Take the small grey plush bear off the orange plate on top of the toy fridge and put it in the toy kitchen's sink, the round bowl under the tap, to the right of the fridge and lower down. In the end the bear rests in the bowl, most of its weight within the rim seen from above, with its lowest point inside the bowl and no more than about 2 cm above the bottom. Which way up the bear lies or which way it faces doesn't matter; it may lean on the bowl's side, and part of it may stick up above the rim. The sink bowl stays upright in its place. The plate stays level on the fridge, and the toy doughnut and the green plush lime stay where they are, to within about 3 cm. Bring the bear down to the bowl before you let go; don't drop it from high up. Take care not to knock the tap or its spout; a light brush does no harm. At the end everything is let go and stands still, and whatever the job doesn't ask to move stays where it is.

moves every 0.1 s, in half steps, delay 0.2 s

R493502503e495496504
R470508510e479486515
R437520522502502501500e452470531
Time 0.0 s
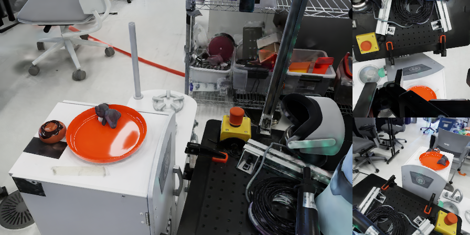C542 R532561385501597474469476408088e631500336

R395534536502504501500e419452551
R358552546503506499500e380440569
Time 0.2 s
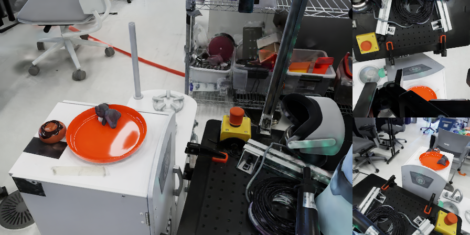C542 R530562386500597475469476408088e629498337

R329572551504508498500e342434580
R307596557506510494500e309440584
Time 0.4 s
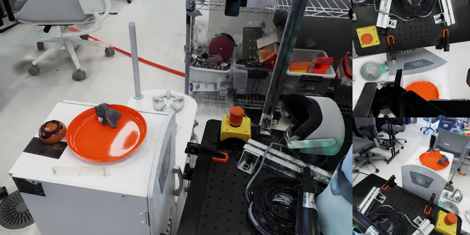C542 R522566388499597477468478408088e624495340

R295618556509510494500e282452581
R292638554511510493500e265470571
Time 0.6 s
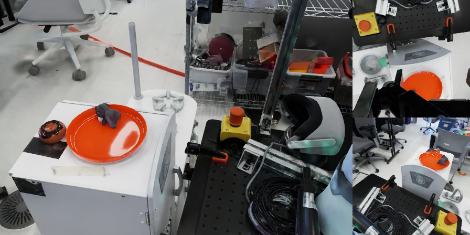C542 R509572392498598479467479408088e613491345

R298652551516510493500e259494555
R311660547519508493500e262516538
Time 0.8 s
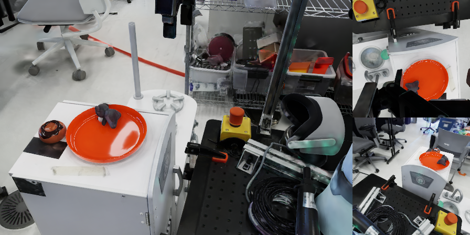C542 R495582395499598482465482408088e599488350

R328660539520506494500e277534521
R349650531521504497500e302548511
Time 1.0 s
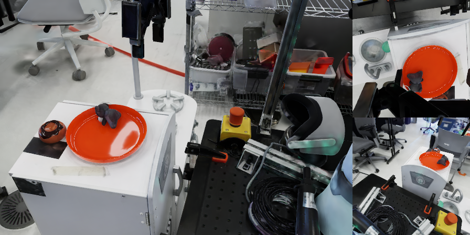C542 R482594398500599487463488408088e582488354

R373632527519504500500e335552501
R401602523518504502500e370548492
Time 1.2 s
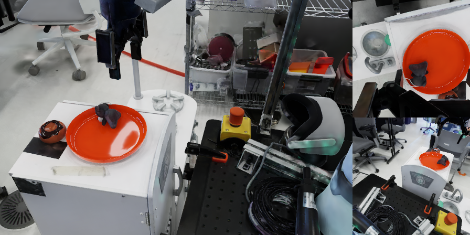C542 R471606399502600492463493407088e567490355

R429566519512504503500e414536491
R454530516508504503500e452522494
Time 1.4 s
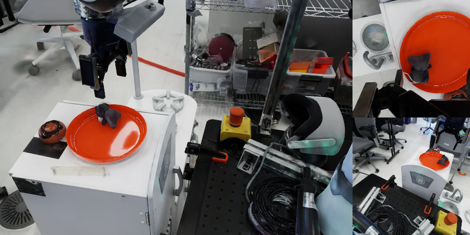C542 R462618400503600497463499407088e555495355

R473504514
R482490510
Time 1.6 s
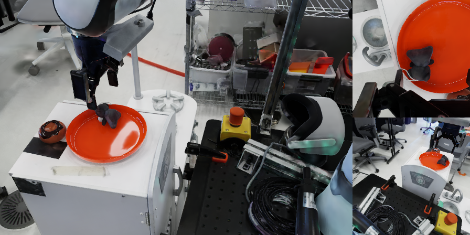C542 R460621401503600499463500407088e551496354

R487486506
R489488503
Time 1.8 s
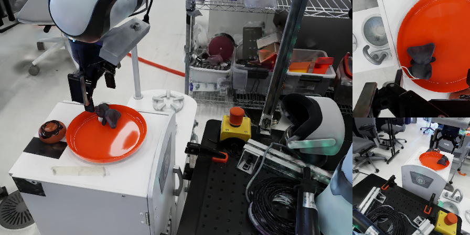C542 R459622402503600500463501407088e550497354

R491492499
R494494499
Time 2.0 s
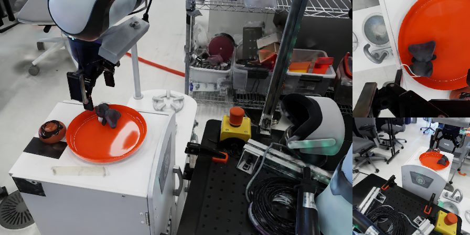C542 R459621402503600500463501407088e550497354

R497496498
R498496499
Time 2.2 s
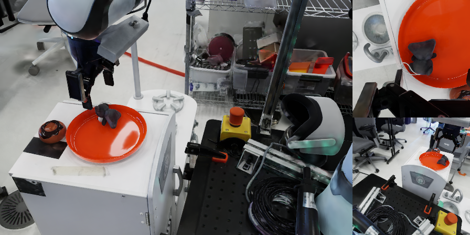C542 R458620402502600500462501408088e550497354

hold
hold
